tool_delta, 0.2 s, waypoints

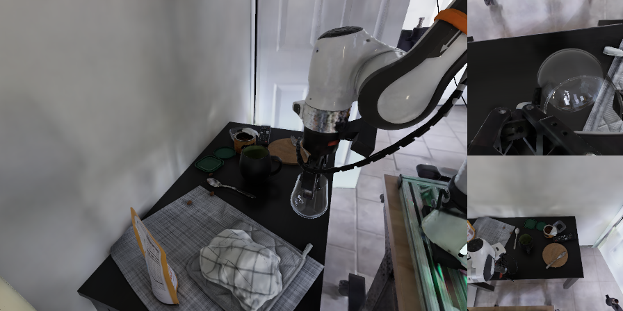R 178 408 481, 0 100 0, -49 0 -87, 76. Camera 545, -2 54 84, 100 3 0

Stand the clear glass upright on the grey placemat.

R486504502500500503460
